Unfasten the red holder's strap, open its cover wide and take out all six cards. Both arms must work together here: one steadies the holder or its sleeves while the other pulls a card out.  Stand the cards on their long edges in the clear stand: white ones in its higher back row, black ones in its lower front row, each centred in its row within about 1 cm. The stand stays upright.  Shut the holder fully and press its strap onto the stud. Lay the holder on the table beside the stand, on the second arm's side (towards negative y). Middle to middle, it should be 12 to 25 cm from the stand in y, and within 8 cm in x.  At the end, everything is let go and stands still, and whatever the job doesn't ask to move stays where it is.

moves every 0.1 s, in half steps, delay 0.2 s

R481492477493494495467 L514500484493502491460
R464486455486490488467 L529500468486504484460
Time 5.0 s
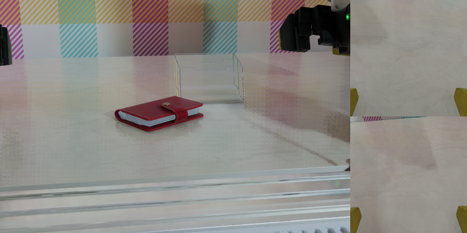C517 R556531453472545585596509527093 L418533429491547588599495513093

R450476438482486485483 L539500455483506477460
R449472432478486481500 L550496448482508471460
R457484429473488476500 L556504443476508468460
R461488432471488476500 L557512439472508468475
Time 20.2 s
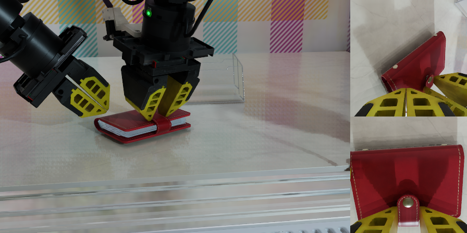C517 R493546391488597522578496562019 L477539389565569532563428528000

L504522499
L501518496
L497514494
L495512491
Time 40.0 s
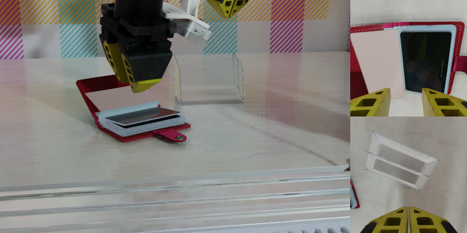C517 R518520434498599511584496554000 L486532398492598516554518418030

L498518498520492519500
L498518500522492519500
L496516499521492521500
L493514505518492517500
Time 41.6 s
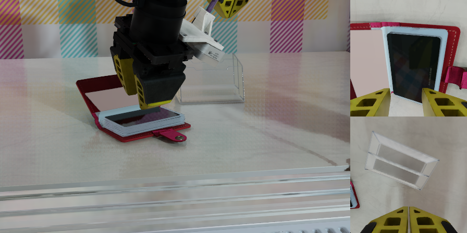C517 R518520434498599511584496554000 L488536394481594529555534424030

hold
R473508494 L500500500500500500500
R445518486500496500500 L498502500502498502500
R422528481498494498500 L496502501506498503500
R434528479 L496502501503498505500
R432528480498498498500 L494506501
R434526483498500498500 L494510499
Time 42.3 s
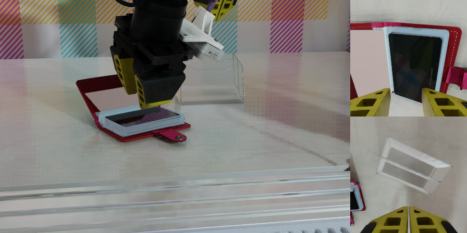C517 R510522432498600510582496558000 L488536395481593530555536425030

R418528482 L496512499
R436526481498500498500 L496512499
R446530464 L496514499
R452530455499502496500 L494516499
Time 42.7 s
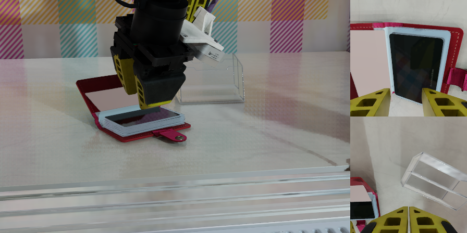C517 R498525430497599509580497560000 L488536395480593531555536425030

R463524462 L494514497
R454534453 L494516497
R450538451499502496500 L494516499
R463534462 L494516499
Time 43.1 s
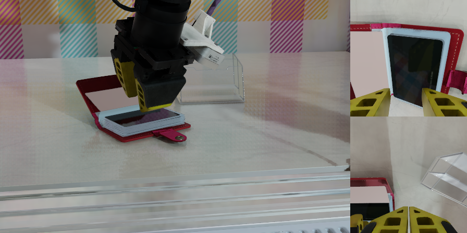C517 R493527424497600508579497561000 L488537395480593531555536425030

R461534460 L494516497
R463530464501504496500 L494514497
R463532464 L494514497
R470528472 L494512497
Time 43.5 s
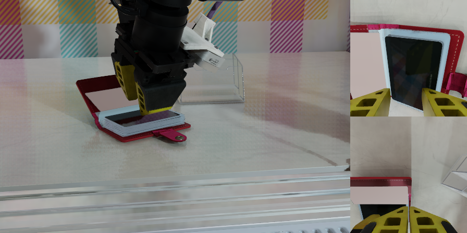C517 R487531417498600507579497562000 L488538395480593531555536425030

R475526478 L494512497
R480524485 L494512497
R480526487 L494512497
R482528485 L494512497
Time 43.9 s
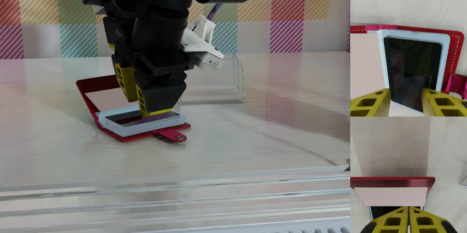C517 R483534413498600506579497562000 L488539395480593531555537425030

R484530486 L496508499
R486528486 L496508499
R488528486 L496510497
R490526488 L496510497
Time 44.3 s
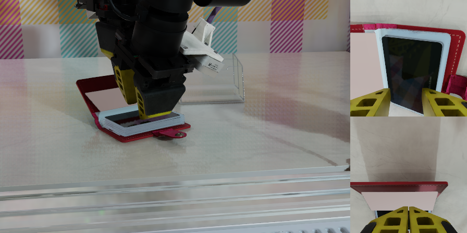C517 R480536412498600507579498562000 L488539395480593531555537425030

R493524491 L496510497
R497520494 L496512497
R499518494 L496512497
R499516494 L496512497
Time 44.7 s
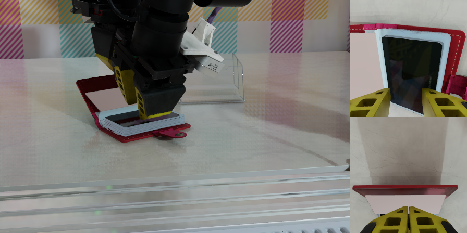C517 R479537411498600507579498561000 L488539395480593532555538425030

R499516494 L496512497
R501516494 L496512497
R503512496 L496512497
R504506501 L496512497
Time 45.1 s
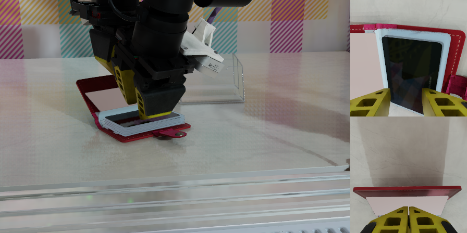C517 R479538410499600507579497561000 L488539395480593532555538425030

R504504501 L496512497
R504504499 L496512497
R504504499 L496512497
R504504499 L496512497
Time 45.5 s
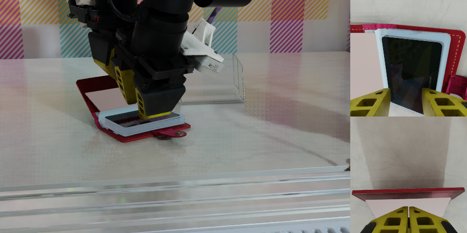C517 R479539411499600508580496560000 L488539395480593532555538425030

R504504499 L496512497
R502502498 L496512497
L496512497
L496512497
L496512497
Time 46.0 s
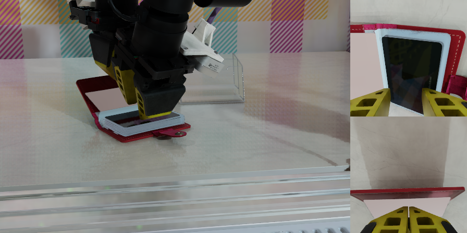C517 R479539410500600508580495560000 L488539395480593532555538425030

R498508502498498500500 L496512497
R495516503496498497500 L496512497
R493524507 L496512497
R490522513 L496512497
R483516518 L496512497
R479518521501498506500 L496512497
R481516518501498506500 L496512497
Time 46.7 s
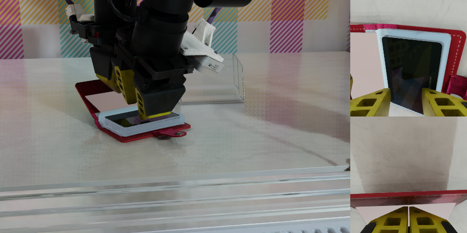C517 R480543410503600506579494560000 L488539395479592532555538425030

R484512514501498506500 L496512497
R486508512 L497514495
R486508512 L497514495
R486506512 L497514495
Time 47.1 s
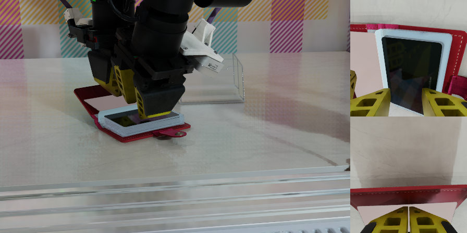C517 R479545411503600507579494560000 L488539395479592533555539426030

R488506512 L497514495
R488504510 L497514495
R491502509 L497514495
R491500507 L497514494
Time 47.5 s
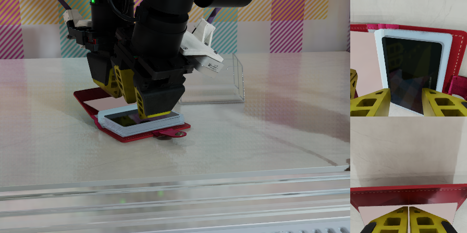C517 R478546411502600507579494561000 L488539395479592533554539426030

R493500505 L497514494
R495500503 L497514494
L497514494
L497514494
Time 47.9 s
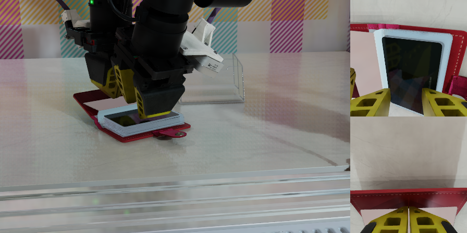C517 R477546412501600508579495561000 L488539395479592533554539426030

L497514494
L497514494
L497514494
L497514494
L497514494
L497514494
L497514494
L497514494
R500504500491498493500 L497514494
R497508504484498488500 L497514494
R500514502480498483500 L497514494
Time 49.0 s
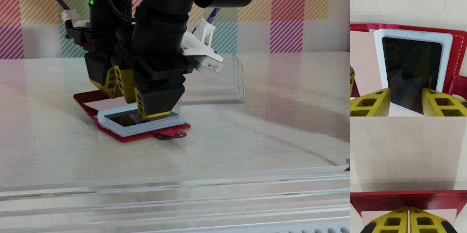C517 R476546413500600507579496561000 L488539395479592533554539426030

R504518503480498485500 L497514494
R502518502487498490500 L499514494
R502520502491498493500 L499514494
R499522504 L499514494
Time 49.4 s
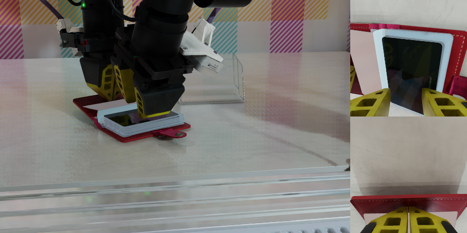C517 R476548413508600496578496562000 L488539395479592533554539426030

R499526506 L499514494
R499526506 L499514494
R499528508 L499514494494498497500
R499526508 L499514494494498497500
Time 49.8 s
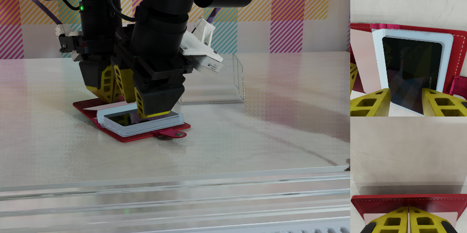C517 R476548413510599494578496562000 L488539395479592533554539426030

R499524508 L499514494494498497500
R499524506 L497514492494498499500
R499522506 L497514492494498499500
R499522506 L497514492494498499500
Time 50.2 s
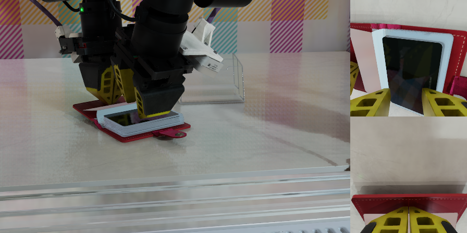C517 R476549413509599494578496563000 L488539395479592533554540426030

R499522506 L497514492494498497500
R499522506 L497514494494498497500
R499522506 L497514492494498499500
R499510504 L497514492494498499500
R499498504 L497514492494498499500
R500482502 L497514492494498499500
R500466502 L497514492494498499500
R504458499506498501500 L499506494494498497500
R515454492506498501500 L499496494494498497500
R525454483 L499484490498498500500
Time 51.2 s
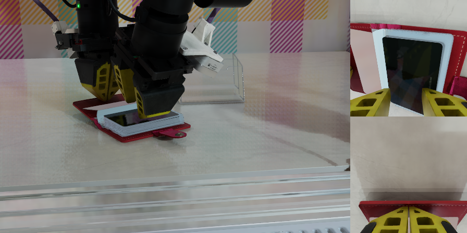C517 R473547415507600495578498562000 L488539395479592533554540426030

R528448476 L498472488500496502500
R528444470506500501500 L511474461503496506477
R529444464510500503500 L523476435507498509477
R529442464511500508500 L533478422511498510490
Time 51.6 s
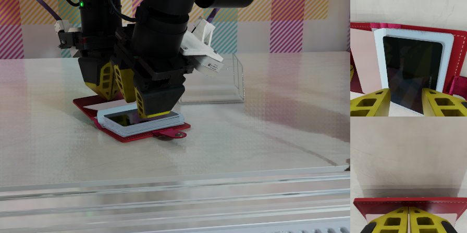C517 R477547413509599494578497563000 L488539394477591534555541427018

R526442455513500510500 L533480422512496512500
R528450445514500512500 L528482427514492512500
R530454442514502512500 L524480433516490512500
R528460443514502512500 L510476457513490510500
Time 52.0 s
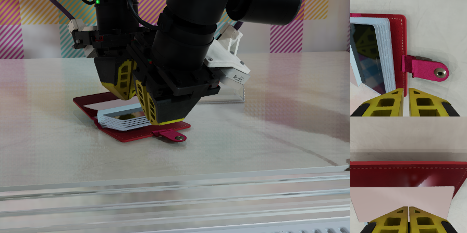C517 R484546406510599494577496563000 L496539380475589539551546427004

R523464453514504512500 L496474483509492507500
R520468460513504510500 L488472502505492505500
R517470468513504510500 L487474508503494505500
R514472474511504510500 L491474507501496504500
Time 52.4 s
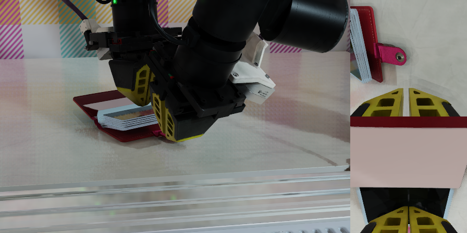C517 R489545398509599495577496564000 L499540373472586542551551430004

R513472478511504508500 L491476507501496506500
R511472481511504508500 L493478507
R511472481509504505500 L493484505
R513474482509502505500 L492492503
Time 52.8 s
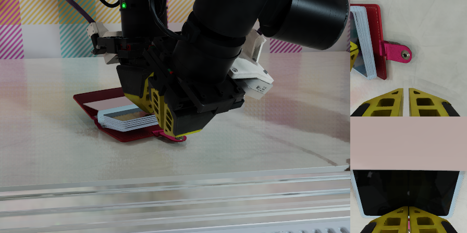C517 R492546394507600497577497564000 L498538373471585543552552432004

R512478484509502505500 L494496499
R512482486509502505500
R510478489508502503500
R507476491508502503500 L504498501
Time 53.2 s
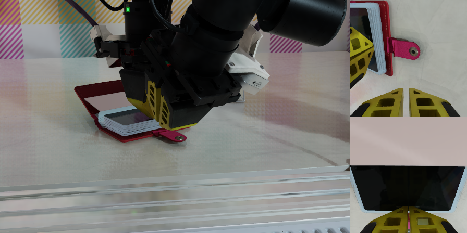C517 R493548392506600497577497563000 L497537374468585543551553432004

R507474491508502503500 L504500501
R507474491508502503500 L504500501
R507474491508502503500
R507474491508502503500
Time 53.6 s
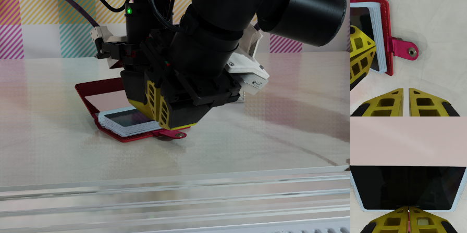C517 R493548392506600497577497563000 L497537374468585543551553432004

R505476495508502503500
R502478500506502503500
R501486504
R504496503
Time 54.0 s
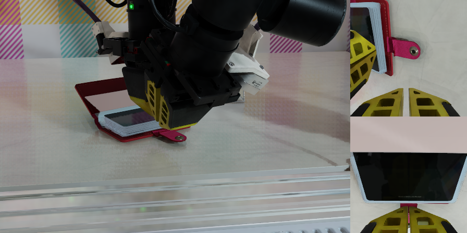C517 R493545391504600500578497563000 L497537374468585543551553432004

R504502501
hold
R504502499
hold
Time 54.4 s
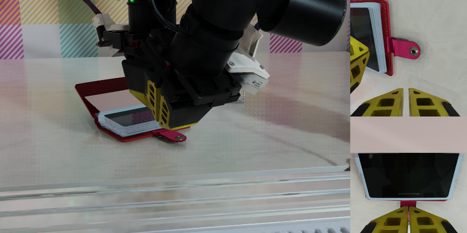C517 R493544391504600501578496562000 L497537374469585543551553432004

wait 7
R502508498
R503514496500502500500
R502514498
R498516500
R490514503
R487516504
R485516504
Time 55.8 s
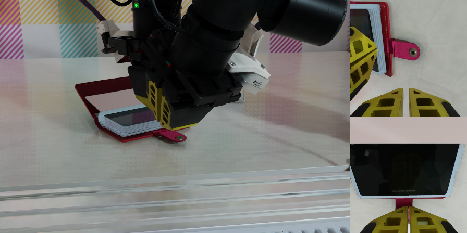C517 R496546390507600500578495562000 L497537374469585543551553432004

R485516504
R485518504
R485516504
R485514504
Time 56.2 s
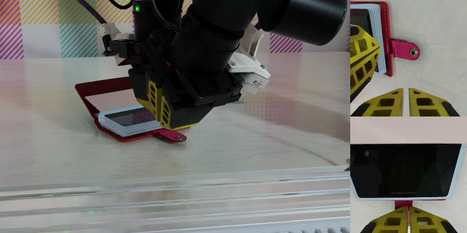C517 R496547390506600500578495562000 L497537374469585543551553432004

R485512504
R485512504
R487512504
R487512504
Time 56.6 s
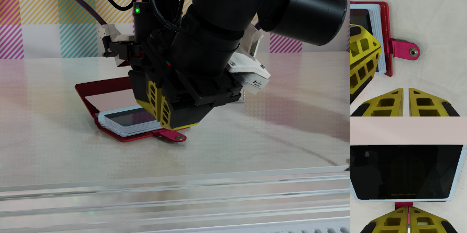C517 R495547390506600500578495562000 L497537374469585543551553432004

R490512503
R494512501
R498510500
R500510498
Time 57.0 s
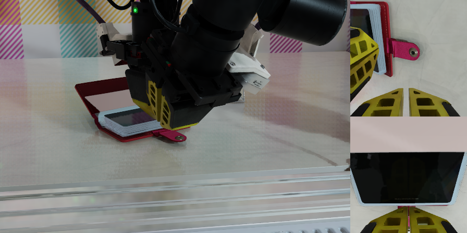C517 R494547391504600501579497562000 L497537374469585543551553432004

R502508498
R502506498
R502506498
R502506498
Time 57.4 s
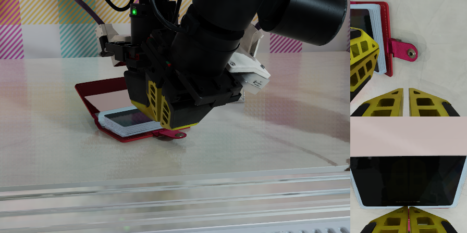C517 R493548391503600501579497562000 L497537374469585543551553432004

R502506498
R502506498
R502506498
R502506498
R502504498
R502506498
R502498498
R502492498
R503492496
R505490495
R507490491
R510492487
R512494486
R512496486
R512498486
R512498486
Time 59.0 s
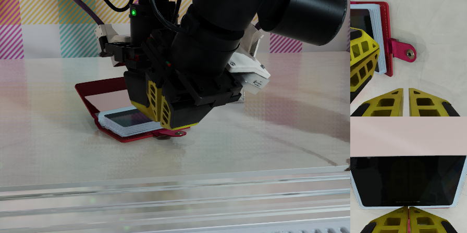C517 R493548391504600502579496561000 L497537374469585543551553432004

R512498486
R512498486
R512498486
R512498486
R512498486
R512498486
R512498486
R512498486
R507492491
R503484496
R503478496
R502470498
R505470495
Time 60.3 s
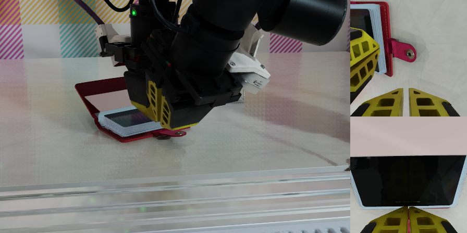C517 R493548391504600502579496561000 L497537374469585543551553432004

R505470493
R505476491
R506478489
R504484488
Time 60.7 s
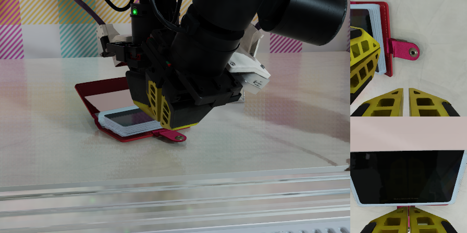C517 R494548391505600502579495561000 L497537374469585543551553432004

R506488489
R503490492
R501492494
R496490497
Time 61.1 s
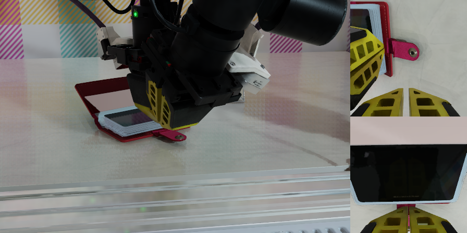C517 R495548390506600501578494562000 L497537374469585543551553432004

R494490499
R492488499
R492486499
R494486497
